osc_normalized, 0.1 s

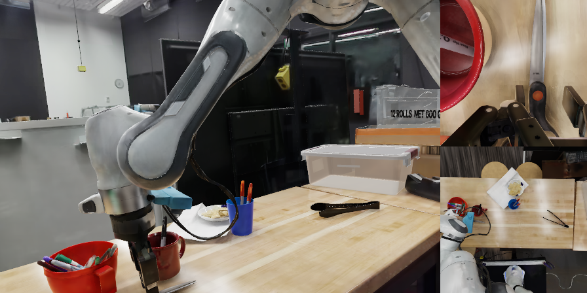R 474 318 31, -2 -13 -99, -98 21 0, 42. Camera -32 532 350, 77 -63 -11, -64 -77 -7

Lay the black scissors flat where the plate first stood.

[0.000, 0.000, 0.000, 0.000, 0.000, 0.000, 0.04]
